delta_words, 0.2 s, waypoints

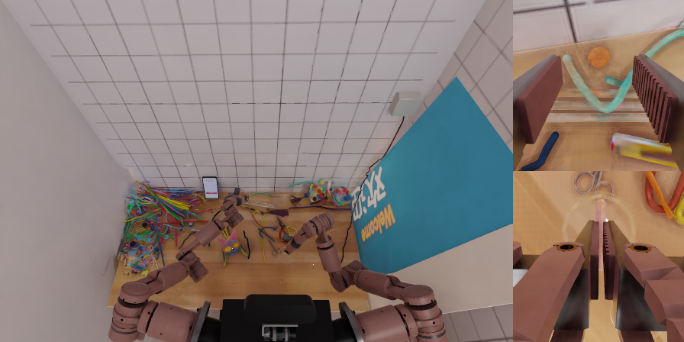R 124 1248 429, -15 98 12, 62 0 78, 3. L -111 1317 756, 11 78 61, 98 -1 -18, 46. Camera 1364, -1 82 57, 100 2 0

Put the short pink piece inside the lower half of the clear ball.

R left 1 near 2 tipaway 0 close 3 L right 0 tipaway 0 close 1
